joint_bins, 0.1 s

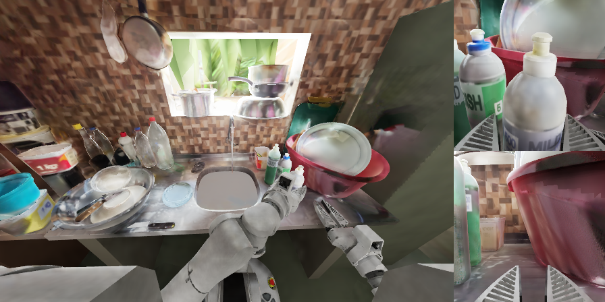R joints -126 -43 2 -101 37 46 -6, 261 -398 176, 100 4 0, 4 -100 0, 29. L joints 72 9 55 -137 -12 54 22, 279 -253 286, 71 -65 -28, -68 -74 0, 75. Base. Camera -118 27 679, 86 0 -50, 0 -100 0

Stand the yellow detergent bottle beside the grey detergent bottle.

128 128 128 128 128 128 128 64 128 128 128 128 128 129 128 170 128 128 128
